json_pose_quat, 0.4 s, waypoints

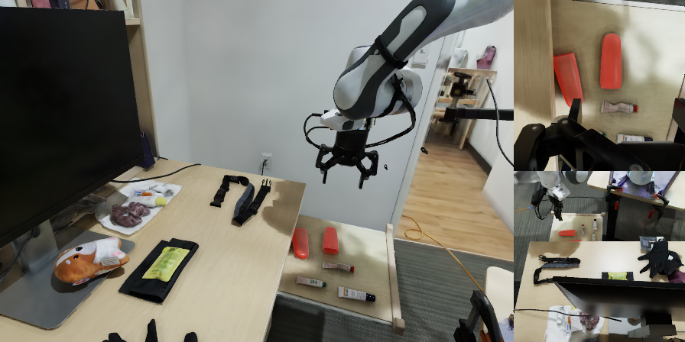R 476 -354 124, 0 0 -100, -93 -37 0, 88. Camera 266 379 526, 49 -74 -46, -82 -57 5
{"arm": {"position": [0.476, -0.354, 0.124], "rotation": [0.002, 0.829, -0.559, 0.000], "gripper": 0.088}}

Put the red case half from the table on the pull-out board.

{"done": true}
